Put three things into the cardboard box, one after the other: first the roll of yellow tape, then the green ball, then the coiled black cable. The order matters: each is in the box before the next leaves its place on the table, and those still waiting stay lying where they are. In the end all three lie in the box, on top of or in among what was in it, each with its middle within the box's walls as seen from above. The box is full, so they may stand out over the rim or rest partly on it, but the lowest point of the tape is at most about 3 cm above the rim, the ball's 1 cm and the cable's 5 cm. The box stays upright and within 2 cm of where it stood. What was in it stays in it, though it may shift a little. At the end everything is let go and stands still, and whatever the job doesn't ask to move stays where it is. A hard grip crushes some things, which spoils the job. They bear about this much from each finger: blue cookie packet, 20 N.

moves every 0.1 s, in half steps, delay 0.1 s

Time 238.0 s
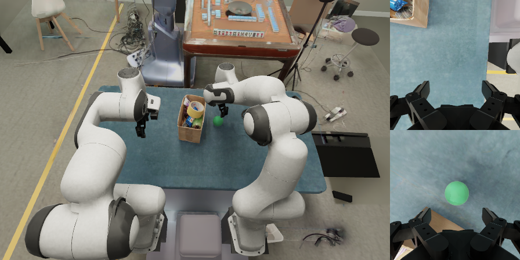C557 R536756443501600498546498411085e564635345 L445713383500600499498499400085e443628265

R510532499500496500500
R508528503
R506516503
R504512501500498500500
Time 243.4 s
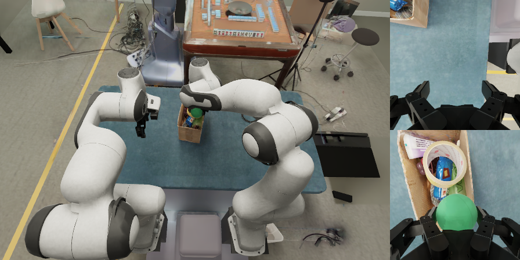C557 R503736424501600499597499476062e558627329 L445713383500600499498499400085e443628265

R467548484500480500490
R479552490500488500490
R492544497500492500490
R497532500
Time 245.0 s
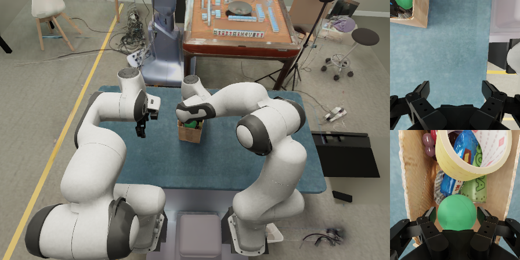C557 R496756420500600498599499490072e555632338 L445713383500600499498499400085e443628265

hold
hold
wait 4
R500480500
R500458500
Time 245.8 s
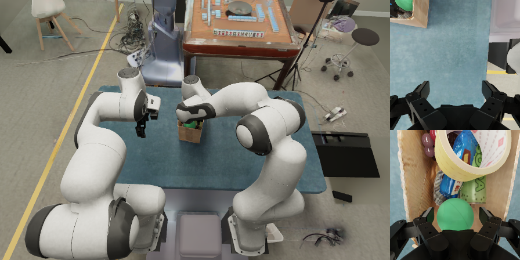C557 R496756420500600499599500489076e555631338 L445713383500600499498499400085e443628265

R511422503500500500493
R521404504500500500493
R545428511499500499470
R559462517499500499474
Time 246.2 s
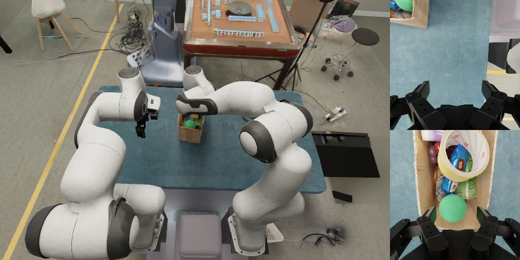C557 R499740422500600499599500489067e557628331 L445713383500600499498499400085e443628265

R566490521500500500478
R565488520500498500488
R562486517
R562492517
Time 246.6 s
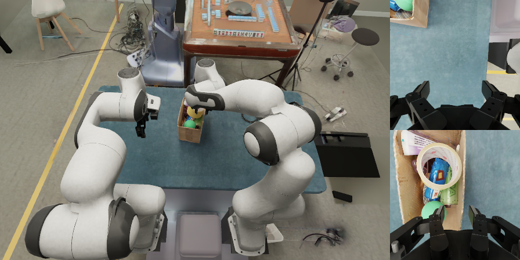C557 R512736426501600499599499490042e560626328 L445713383500600499498499400085e443628265

R565498520
R565498520
R561498518
R564500518
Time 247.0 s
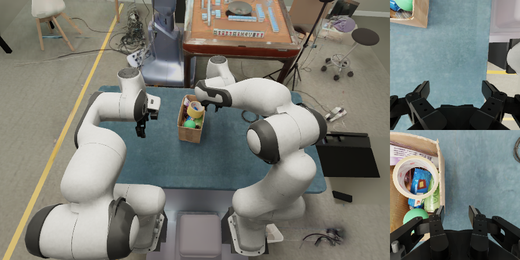C557 R525736431501600499599499490042e562626328 L445713383500600499498499400085e443628265

R564506518
R562512520
R558520521
R558524521
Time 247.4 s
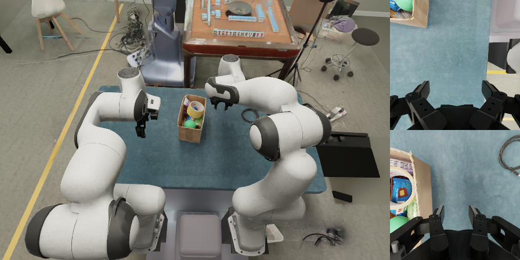C557 R539738435501600499599499490042e565626330 L445713383500600499498499400085e443628265

R559524523
R561524521
R558524521
R558526521
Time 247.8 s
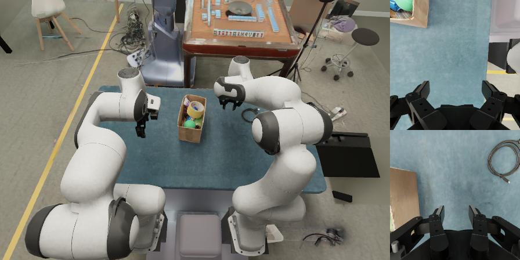C557 R551743439500600499599499490042e568628334 L445713383500600499498499400085e443628265

R558526521
R559526520
R559524520
R559524523
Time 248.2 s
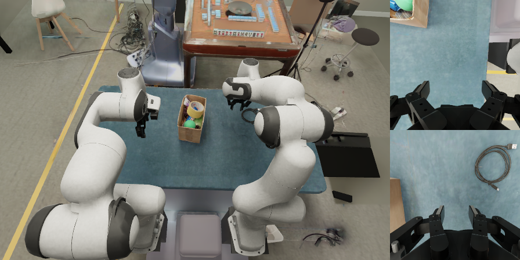C557 R563749443500600499599499490042e571631339 L445713383500600499498499400085e443628265

R559524523
R559526523
R558524521
R558524521
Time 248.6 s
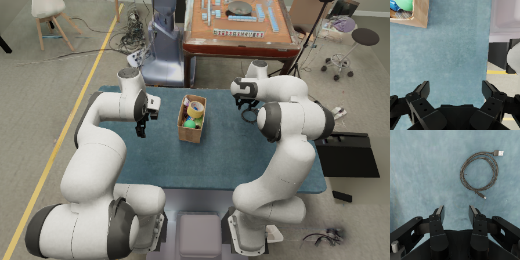C557 R576754448500600499599499490042e575634344 L445713383500600499498499400085e443628265

R559524523
R559526523500498500500
R558526521
R558524521
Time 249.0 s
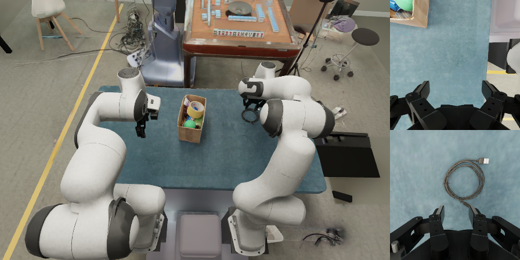C557 R588759452500600499600500490042e579639349 L445713383500600499498499400085e443628265

R558524521
R554522520
R535516513
R523516508
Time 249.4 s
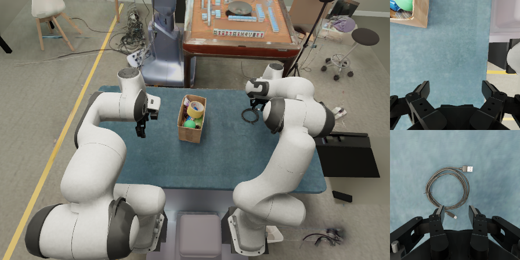C557 R599765456500600499600500491042e584644354 L445713383500600499498499400085e443628265

R517518508
R521524507
R521520507
R514512506
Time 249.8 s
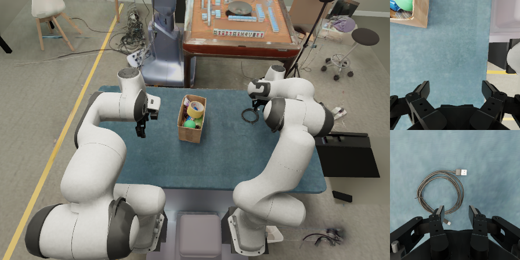C557 R603769457500600499600500491042e586647356 L445713383500600499498499400085e443628265

R510508504
R510510504
R511510503
R513510504
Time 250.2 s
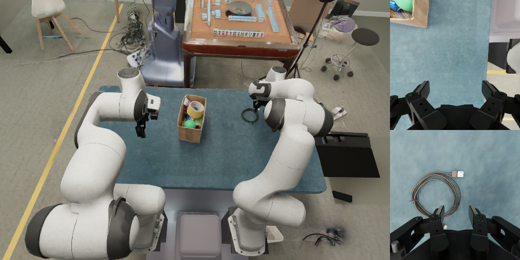C557 R605771458500600499600500491042e587648358 L445713383500600499498499400085e443628265

R510508504
R506504503
hold
hold
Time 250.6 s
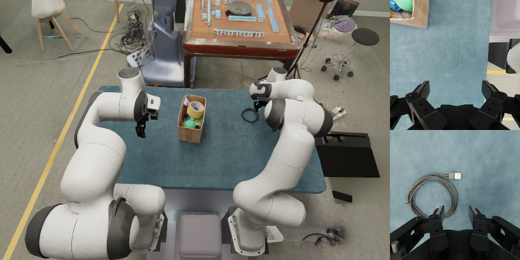C557 R607773459500600499600500491042e587650359 L445713383500600499498499400085e443628265

hold
R497516500
R493536501
R494550503
R499548504
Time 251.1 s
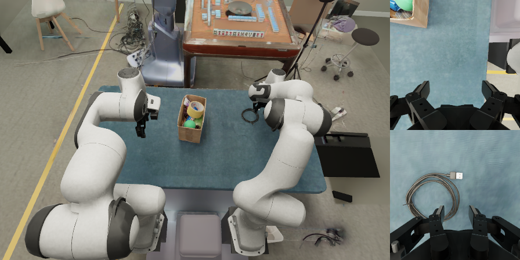C557 R606777459500600499600500491042e588651360 L445713383500600499498499400085e443628265

R503532503
R503526500
R501520501
R501518501
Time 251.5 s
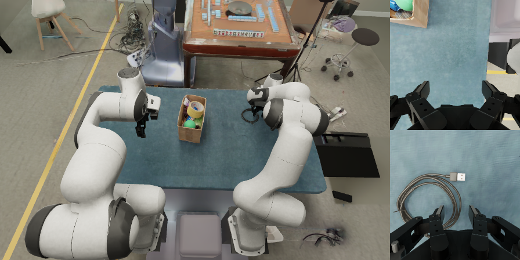C557 R606784459500600499600500491042e588655363 L445713383500600499498499400085e443628265

R501510501500500500460
R501506501500500500460
R501502501500500500462
R501500501500500500472
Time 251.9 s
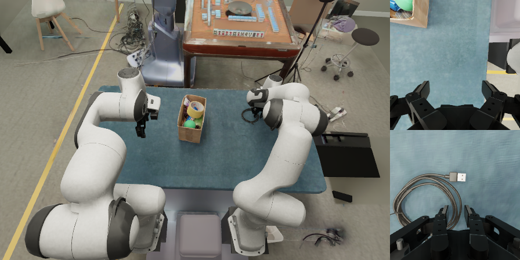C557 R606786459500600499600500491023e589656364 L445713383500600499498499400085e443628265

R501500501500500500482
R501500501500500500482
R500490500500500500482
R500478500
R500454500
R499440499
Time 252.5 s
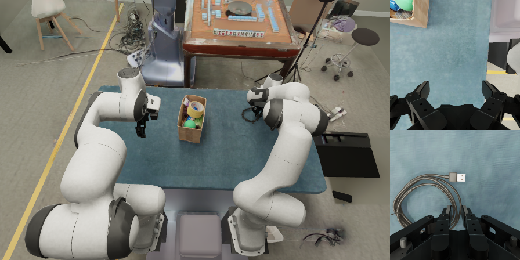C557 R606783459500600499600499491018e588655363 L445713383500600499498499400085e443628265

R497436497
R497442494
R499468496
R499490496
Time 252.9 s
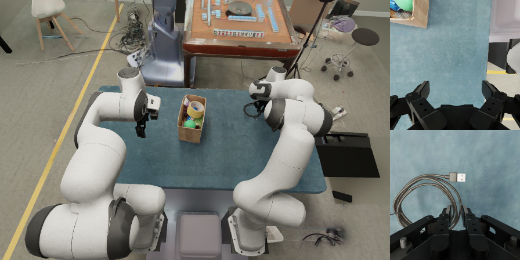C557 R606771459501600499600499491018e587650359 L445713383500600499498499400085e443628265

R497506497
R497504500
hold
hold
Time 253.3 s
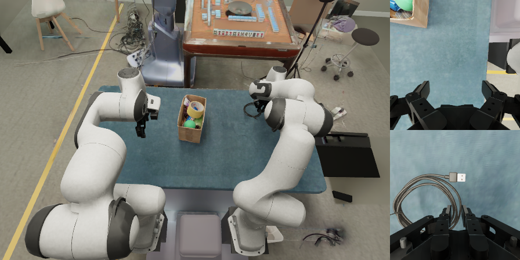C557 R606771459500600499600500491018e587649358 L445713383500600499498499400085e443628265

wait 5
R482484493
R462468487
R436444479
R425434473
